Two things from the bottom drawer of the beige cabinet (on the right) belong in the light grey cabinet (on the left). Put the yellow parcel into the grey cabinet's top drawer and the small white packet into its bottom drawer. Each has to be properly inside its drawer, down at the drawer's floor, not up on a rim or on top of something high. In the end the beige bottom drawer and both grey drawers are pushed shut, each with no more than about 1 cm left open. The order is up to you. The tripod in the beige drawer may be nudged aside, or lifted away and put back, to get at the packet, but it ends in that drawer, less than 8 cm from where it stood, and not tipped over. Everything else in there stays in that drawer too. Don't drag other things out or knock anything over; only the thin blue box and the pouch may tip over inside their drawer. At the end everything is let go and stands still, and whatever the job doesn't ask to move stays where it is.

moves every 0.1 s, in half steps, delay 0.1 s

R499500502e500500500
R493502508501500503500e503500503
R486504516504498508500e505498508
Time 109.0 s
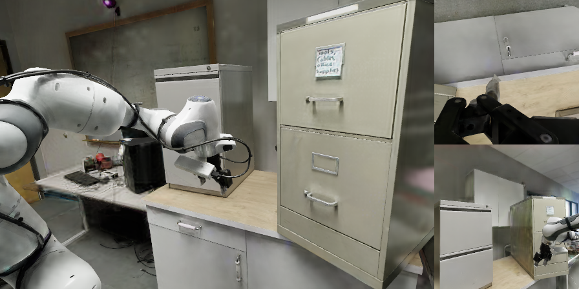C515 R493598456505595532419485557089e406518351

R476506530508496514500e508498514
R465508542510494519500e512498519
R456508554513492522500e516498527
R448506564516488527500e520496533
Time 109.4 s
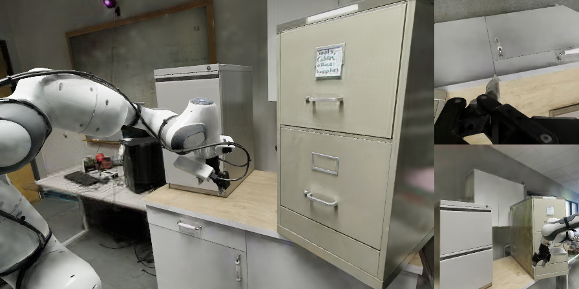C515 R489599459500594535420479556089e407518353

R442502575519488530500e522496538
R440498587522486532500e526498546
R437494596526486533500e528498551
R434488603529486536500e531500554
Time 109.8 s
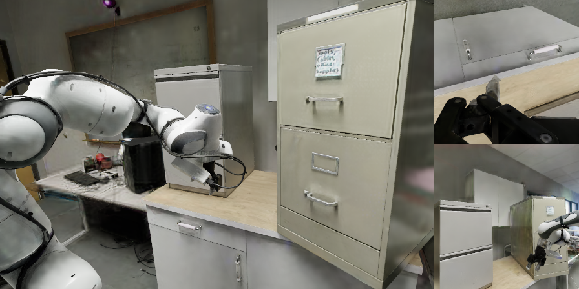C515 R480601470484588544423461550089e409517357

R431484611533486538500e534500558
R433476616537486539500e535502560
R434468620539488538500e536504563
R439462624544490538500e536506565
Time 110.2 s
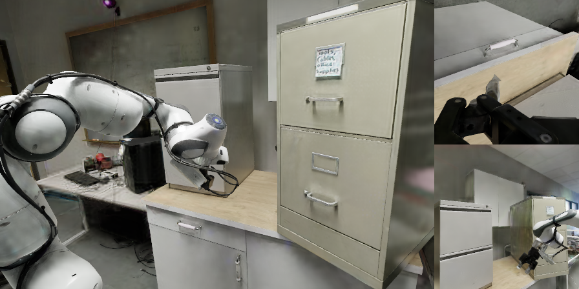C515 R468599485465575557431439538089e413517363

R442454628546492536500e535508566
R448448628549494535500e534512568
R457442627549496533500e534514568
R468438625552500532500e534516568
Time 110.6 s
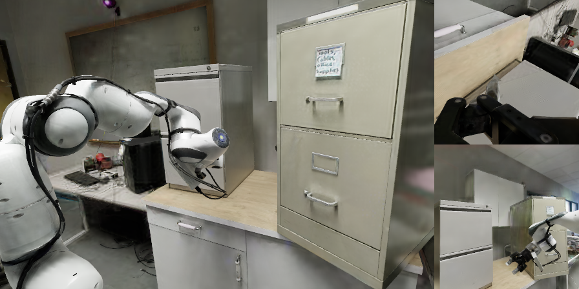C515 R458593503451552570444420521089e417518372

R481434619552504532500e535518566
R494432613553508530500e533520566
R504432608552510528500e532522563
R511432602550514525500e530522562
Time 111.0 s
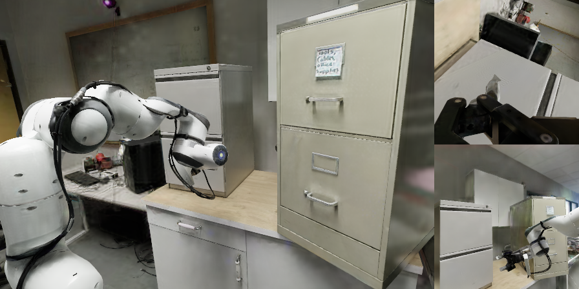C515 R454584520448523582460408501089e421520380

R518436596549516523500e529524560
R525440588548520520500e526524557
R532444580544520519500e525524554
R535450571541522517500e522524551
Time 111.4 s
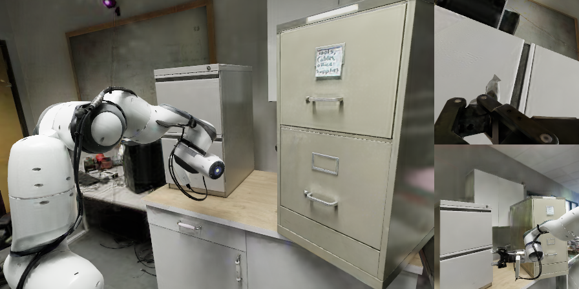C515 R455576533455497589472406482089e424523388

R538456563537522514500e520524548
R539460555534522513500e518522543
R538466546530520511500e516522538
R537470539527520508500e513520533
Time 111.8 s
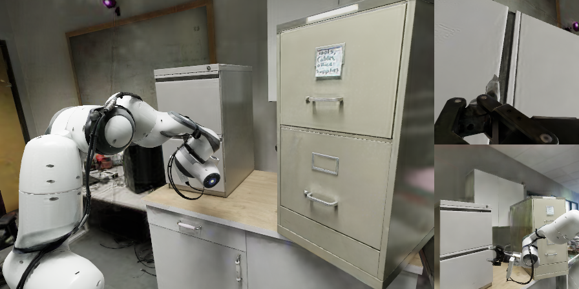C515 R461571541466478592478407470089e426526393

R531476533523516507500e511516528
R524480526518514504500e509514522
R516482519514510503500e506510517
R510484512511506500500e505506510
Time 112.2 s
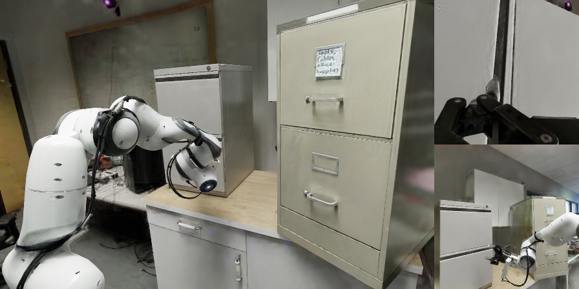C515 R465569545475469592479409464089e428528397

R505484508509504499500
R504486508507502498500
R504486508507502498500
R504488508505502498500
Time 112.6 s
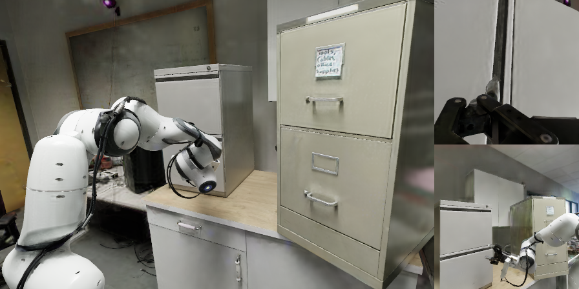C515 R465568545476467592479410462089e428528397

R502492505
R503496503
R501498503
hold
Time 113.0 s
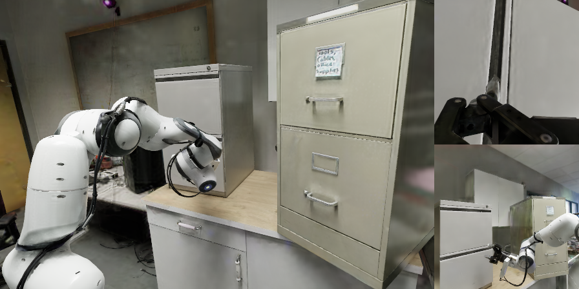C515 R466567546477466591478411461089e428528398

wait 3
R508494507
R512490515
R516488521500498500500
R515494518
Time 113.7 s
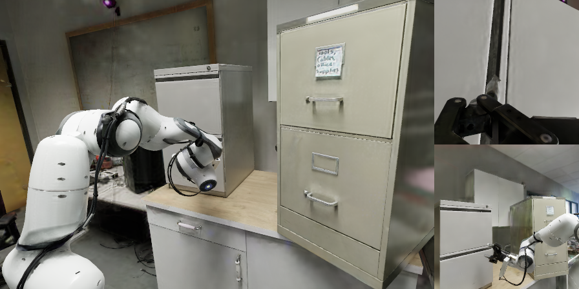C515 R466566547476465591478411460089e428529399

R516488521
R517478523
R515480518
R512488513494498504500
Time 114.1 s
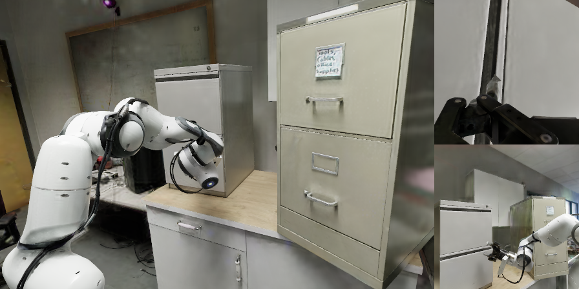C515 R468563550476463590477412458089e429530400

R508500507492498504500
R507508505492498504500
R507508505492498504500
R505508504492498504500
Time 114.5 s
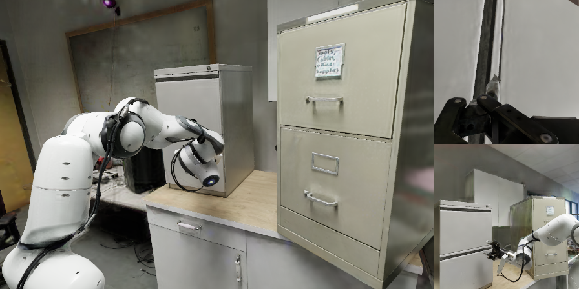C515 R468561550476463590477413457089e430530401

R505506504492498504500
R501504503493498502500
hold
hold
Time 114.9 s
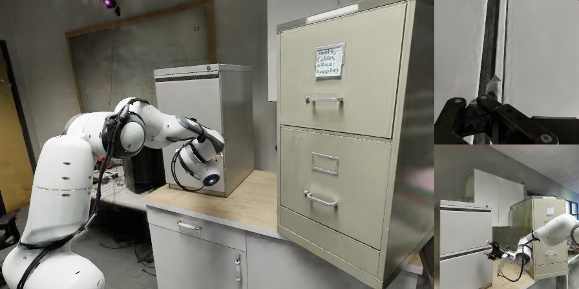C515 R469562551476465591479411460089e430530401

hold
hold
hold
hold
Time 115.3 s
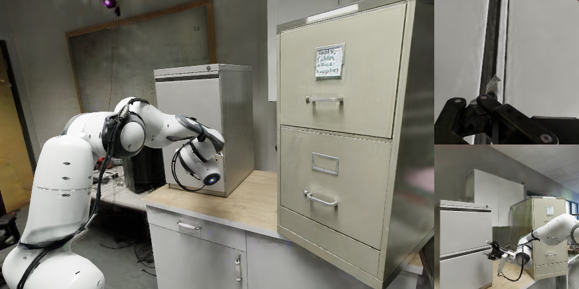C515 R469562551476466591479411461089e430531401

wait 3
R505498508
R513496522
R518496532
R519498541
R519504541
R515508540
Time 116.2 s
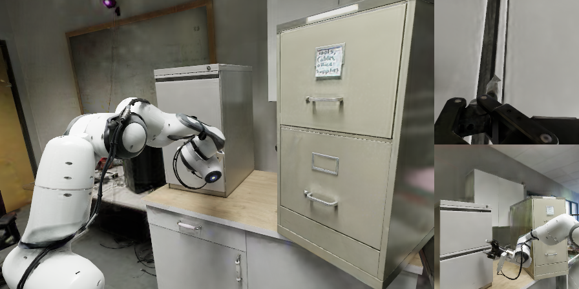C515 R471561554476466591478410461089e430532402

R513508539
R512506536
R511504534
R508502531
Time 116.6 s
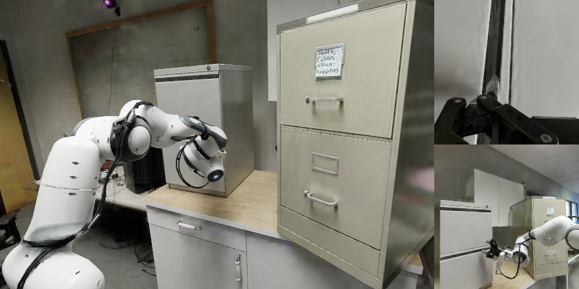C515 R473561557476466591478411461089e432534405

R505498527
R504496525
R501490522
R499486519
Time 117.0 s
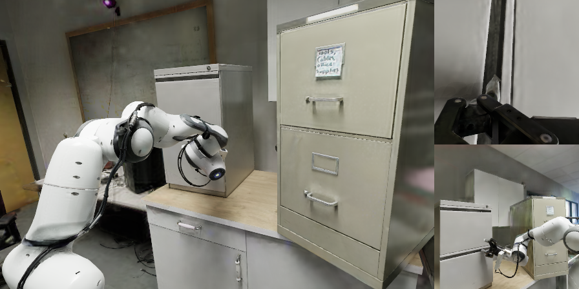C515 R475560560476466591478411461089e433535407

R496482516
R495476513
R493478512
R494478511
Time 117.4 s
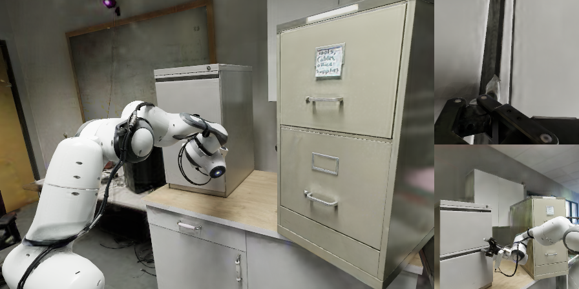C515 R475559560476467591478410462089e433535407

R495478509
R493478508
R493478508
R493478508
R493480508
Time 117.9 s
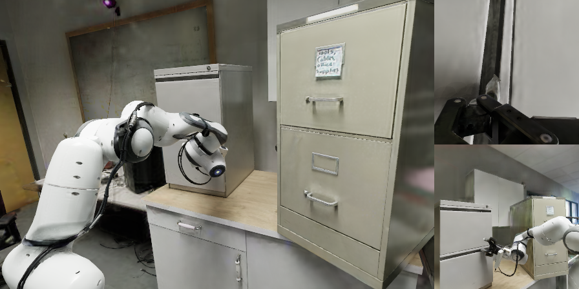C515 R475559561476468592478410463089e433535407

R493480506506498500500
R494480504506498500500
R495482502506498500500
R496482499
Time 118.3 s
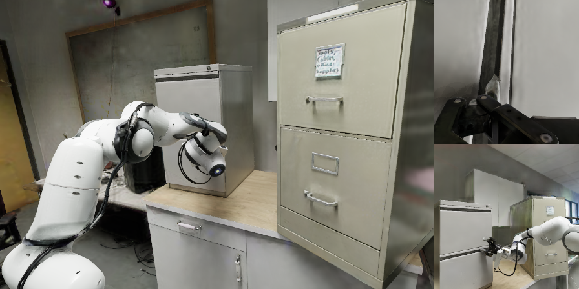C515 R475559562476468592478410462089e433536408

R496482499
R497484497
R497484497
R497484497
R497484497
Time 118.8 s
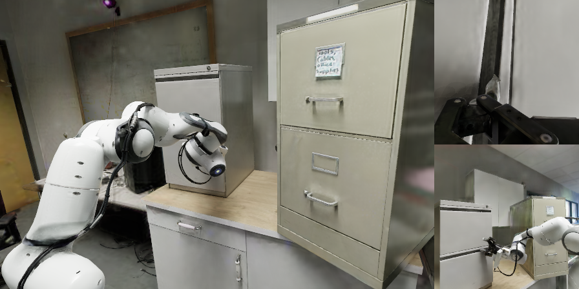C515 R475559562476467591478410462089e433536408

R497484497
R497484497
R497484497
R497484497
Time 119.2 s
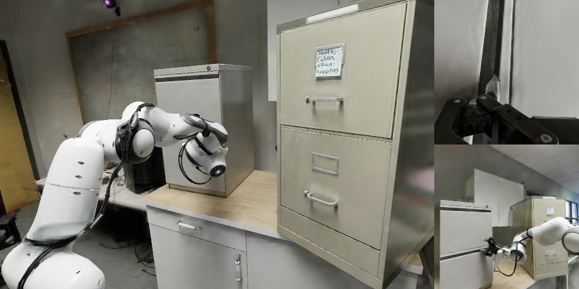C515 R475559562476466591479410461089e433536408

R497484497
R493482491
R490478486
R487478478
R483478470
R479478464
R476478457
R477478459
R474478456
